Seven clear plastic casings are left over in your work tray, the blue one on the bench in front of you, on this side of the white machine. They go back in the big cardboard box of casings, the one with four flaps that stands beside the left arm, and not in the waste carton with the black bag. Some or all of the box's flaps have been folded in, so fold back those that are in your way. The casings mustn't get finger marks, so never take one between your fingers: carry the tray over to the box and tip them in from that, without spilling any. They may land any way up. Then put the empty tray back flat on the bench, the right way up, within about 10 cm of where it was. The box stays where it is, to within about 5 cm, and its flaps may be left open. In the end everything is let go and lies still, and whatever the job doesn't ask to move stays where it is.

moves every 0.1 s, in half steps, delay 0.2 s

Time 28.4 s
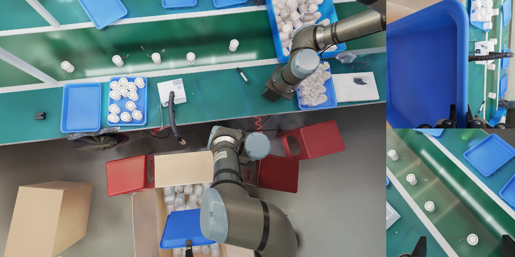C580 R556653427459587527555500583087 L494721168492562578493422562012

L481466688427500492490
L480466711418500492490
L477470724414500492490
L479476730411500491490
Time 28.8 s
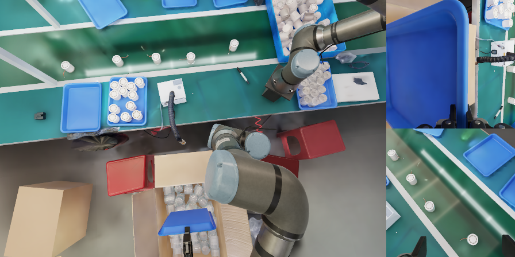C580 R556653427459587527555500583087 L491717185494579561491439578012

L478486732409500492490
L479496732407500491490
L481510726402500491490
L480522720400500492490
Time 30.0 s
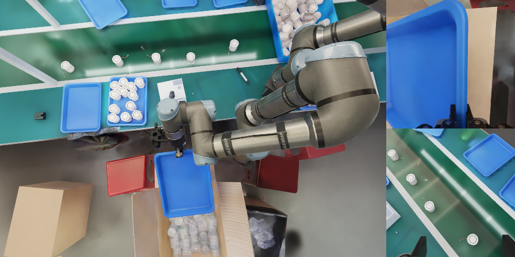C580 R556653427459587527555500583087 L483723265509586450491551586012

L489488740453504501490
L501488742462502500490
L521492741470502500490
L538496739477500499490
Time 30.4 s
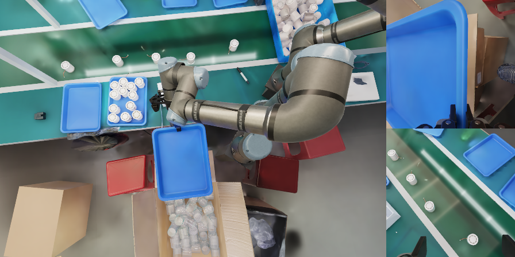C580 R556653427459587527555500583087 L481722293509572431492569572012

L559500736484500500490
L575504732491500500490
L587506728
L593508727
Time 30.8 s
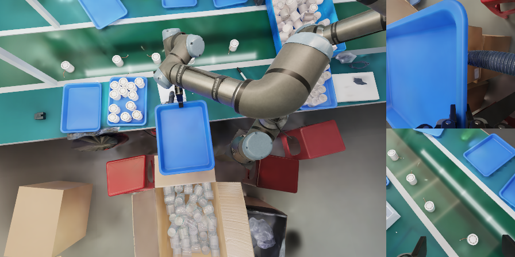C580 R556653427459587527555500583087 L485722322509566425493575565012

L597514725
L599520722
L602540715498498501490
L606560709
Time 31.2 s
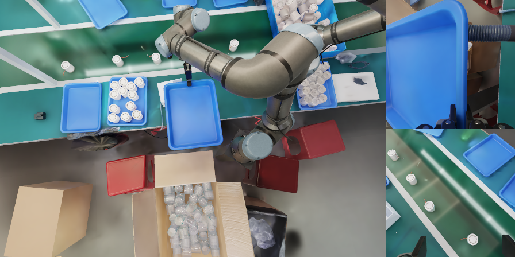C580 R556653427459587527555500583087 L497723352509565425492576565012

L608592692
L608618676
L606650650
L602672629
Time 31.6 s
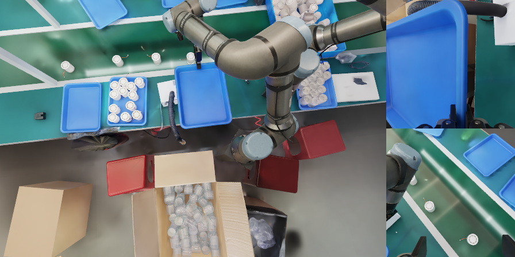C580 R556653427459587527555500583087 L508731374509565424492576564012

L598690611
L595702596
L592708587499500498490
L592712582
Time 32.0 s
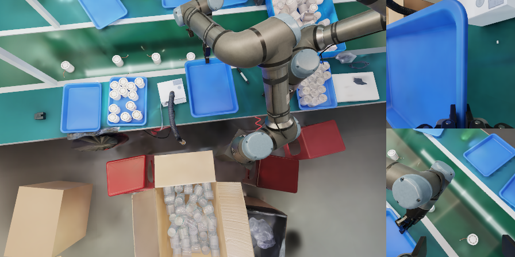C580 R556653427459587527555500583087 L520752389510565424491576564012

L586710576
L582708572
L562684553
L543660534
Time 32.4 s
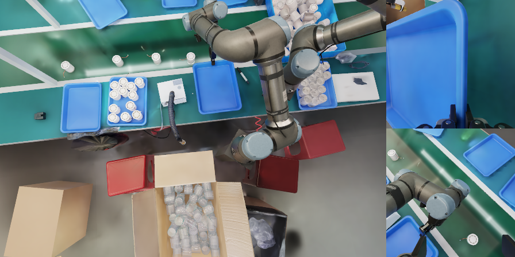C580 R556653427459587527555500583087 L531777399510564424492577564012

L526624518
L514596509
L507562505
L504538503
